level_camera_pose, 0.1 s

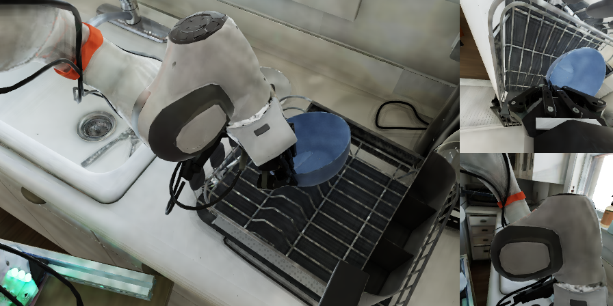R 104 614 361, 42 91 -6, 33 -9 94, 5. Camera 756, 0 83 56, 100 0 0
R526654340542591494533491594005

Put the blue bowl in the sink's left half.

R527640339532595501533488593000
